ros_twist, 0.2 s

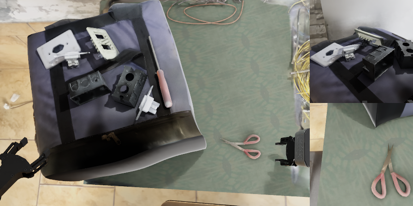R 285 -220 101, 3 50 -87, 100 -6 0, 47. L 238 418 473, 75 -31 -58, -38 -92 0, 62. Camera 156 0 1202, 25 17 -95, 4 -99 -16

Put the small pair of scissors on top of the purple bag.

right_twist: {linear: {x: -0.004, y: -0.015, z: -0.021}, angular: {x: 0.00, y: 0.00, z: 0.00}}
right_gripper: {position: 0.047}
left_twist: {linear: {x: 0.000, y: 0.000, z: 0.000}, angular: {x: 0.00, y: 0.00, z: 0.00}}
left_gripper: {position: 0.062}
